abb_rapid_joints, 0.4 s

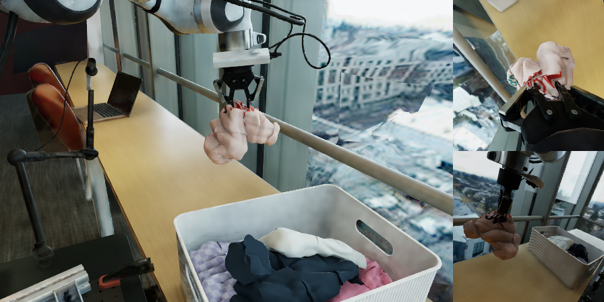R joints 28 46 5 -63 -6 114 -34, 678 404 267, 10 3 -99, -92 38 -8, 39. Camera 295 -420 527, 35 85 -39, 92 -38 0
MoveAbsJ [28.4,45.6,4.6,-62.7,-6.0,114.3,-34.0], vmax, fine, tool0;
g_MoveTo 38.6;

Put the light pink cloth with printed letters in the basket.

MoveAbsJ [25.8,37.6,5.2,-64.6,-4.3,105.3,-36.7], vmax, fine, tool0;
g_MoveTo 0.0;
